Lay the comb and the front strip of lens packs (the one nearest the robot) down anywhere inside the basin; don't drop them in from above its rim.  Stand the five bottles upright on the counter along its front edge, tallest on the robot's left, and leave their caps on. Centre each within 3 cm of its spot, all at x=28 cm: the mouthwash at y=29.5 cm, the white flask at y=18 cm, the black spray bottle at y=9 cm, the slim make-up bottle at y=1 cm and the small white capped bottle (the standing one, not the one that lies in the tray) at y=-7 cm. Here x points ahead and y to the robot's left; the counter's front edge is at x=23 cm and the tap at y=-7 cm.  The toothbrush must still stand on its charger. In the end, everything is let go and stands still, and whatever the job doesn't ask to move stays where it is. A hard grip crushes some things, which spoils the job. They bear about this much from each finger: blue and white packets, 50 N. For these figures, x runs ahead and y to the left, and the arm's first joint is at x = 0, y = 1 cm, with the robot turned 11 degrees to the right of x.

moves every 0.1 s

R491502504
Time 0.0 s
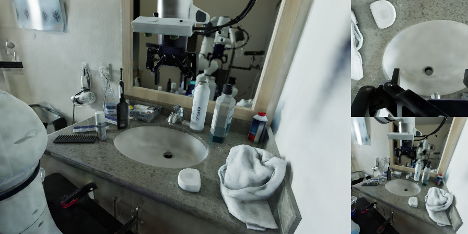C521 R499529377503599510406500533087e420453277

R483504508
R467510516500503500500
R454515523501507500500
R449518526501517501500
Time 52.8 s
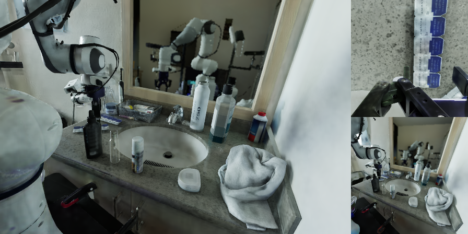C521 R418586428500600500463500593063e432452332

R500499498
R500499498
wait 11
R500506499
R499513499500499500500
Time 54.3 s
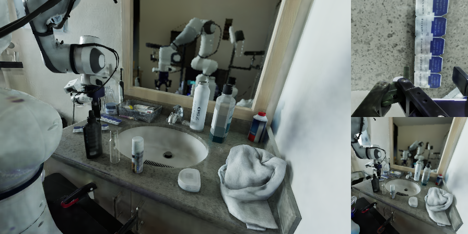C521 R418586428500600499463501593063e432452332

R499519499
R498524500
R498524502
R498524504
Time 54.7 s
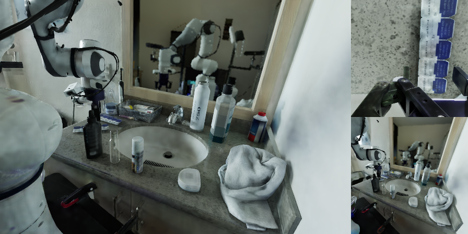C521 R418590426501600498462502592063e432453334

R498520505
R498518505
R498516505
R498516505
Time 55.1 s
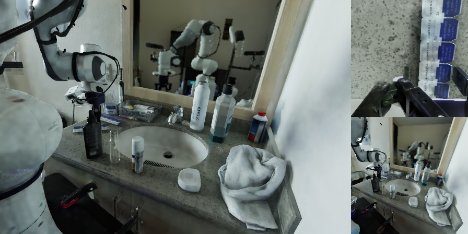C521 R418593427501600498462502592063e433454337

R498514505
R497513504
R497511504
R498509504
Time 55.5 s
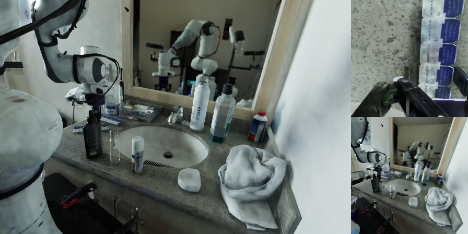C521 R418595426501600498462503592063e433455338

R498505504503500501460
R498502504503500501460
R499502503502500501460
R499502502501500500460
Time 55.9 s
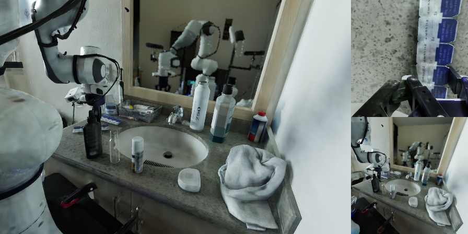C521 R418595427501600499462501592044e433455338

R499502502501500500460
R499502502501500500460
R499502502501500501460
R499502502
R499502502
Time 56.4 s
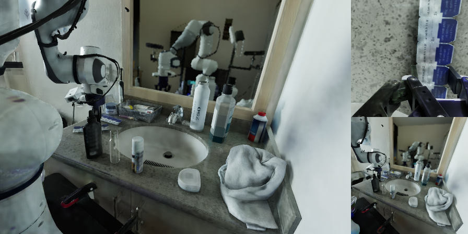C521 R418595428501600499462501592044e433455338

R499503501
R499503500
R499503499
R499503499
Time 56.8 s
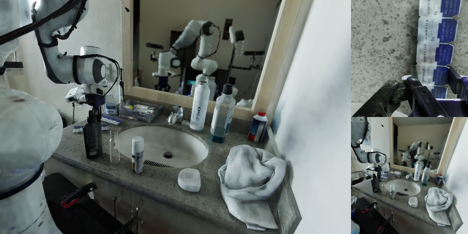C521 R417595428500600500462500592044e433455338

R499503499
R500493498
R501483498
R514475492
R528468486
R552469473499501499490
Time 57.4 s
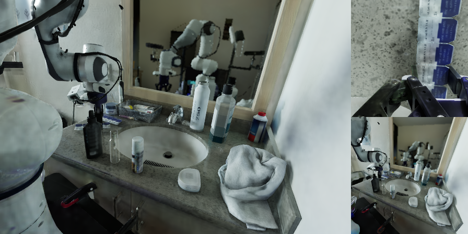C521 R421592428499600501462499593044e433453335

R569472462498502499490
R580478454494508499490
R583481451491514500490
R582485453489519501490
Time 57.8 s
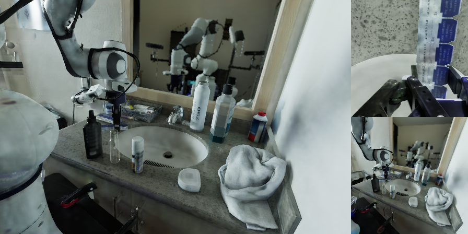C521 R446588418500600496472504596044e436451327

R580488456487522502490
R579493459487523503490
R580497464486524503490
R577508470486524503490
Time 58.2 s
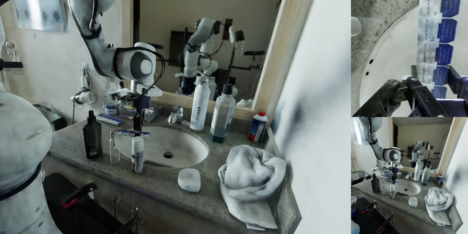C521 R471588405495599485496515599044e441451326

R573519475486524503490
R559539482486521503490
R547554488487519503490
R529562495489513502490
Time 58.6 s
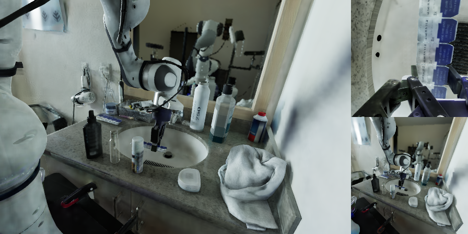C521 R489599398488597477517525595044e451456335

R517564501492508501490
R510556506495504500490
R507547507497502500490
R507534508
